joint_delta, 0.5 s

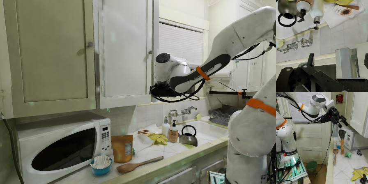R joints -14 -34 -15 -147 -66 134 86, 381 -333 401, 20 -74 -64, 96 26 0, 88. Camera 170 557 519, 39 -92 -9, -92 -39 0

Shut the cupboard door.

done
